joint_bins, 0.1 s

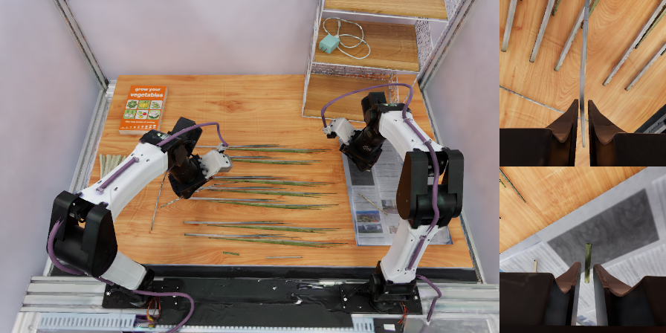R joints 2 109 82 -57 -9 -57, 365 -298 58, 11 16 -98, 86 -51 2, 12. L joints -23 87 65 -60 8 41, 249 199 98, 9 -20 -98, -90 -43 0, 5. Camera -168 8 960, 50 2 -86, 2 -100 -2

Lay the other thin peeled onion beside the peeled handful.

127 131 127 129 128 129 24 134 126 125 131 127 120 10
